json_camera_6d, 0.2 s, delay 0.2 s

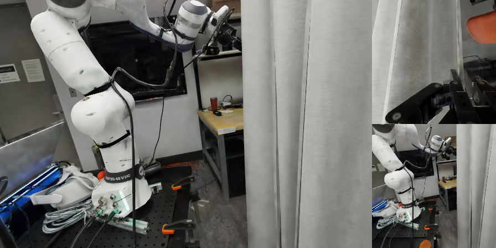R 265 -266 701, 75 64 -19, 48 -31 82, 14. Camera 478, -14 -95 -29
{"arm": {"position": [0.265, -0.266, 0.701], "rotation": [-0.463, 0.703, 0.540, 0.480, -0.313, 0.820], "gripper": 0.014}}

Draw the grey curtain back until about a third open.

{"arm": {"position": [0.254, -0.290, 0.776], "rotation": [-0.473, 0.682, 0.558, 0.494, -0.320, 0.809], "gripper": 0.000}}
